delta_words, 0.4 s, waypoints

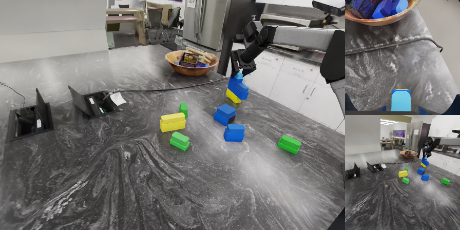R 334 335 826, -16 77 62, 97 0 25, 53. Camera 454, 3 58 82, 100 -5 0

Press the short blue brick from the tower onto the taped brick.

R left 1 tipaway 0 close 53
